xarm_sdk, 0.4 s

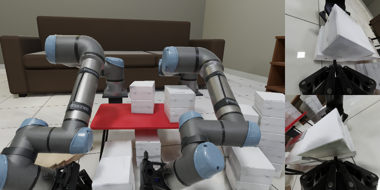R 689 -301 69, -29 74 -61, 87 -6 -49, 0. L 702 -162 72, -45 -51 -73, -87 5 50, 1. Camera 1203 -216 569, -95 12 -28, 12 99 1
right.set_servo_cartesian([688.7, -300.6, 69.2, -140.9, -38.4, 59.0])
right.set_gripper_position(2)
left.set_servo_cartesian([702.0, -161.8, 72.1, 145.9, -27.9, -75.7])
left.set_gripper_position(6)

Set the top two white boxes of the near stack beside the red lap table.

right.set_servo_cartesian([662.5, -298.2, 53.6, -140.7, -38.4, 59.0])
right.set_gripper_position(0)
left.set_servo_cartesian([674.5, -163.6, 57.9, 145.8, -28.2, -75.8])
left.set_gripper_position(4)
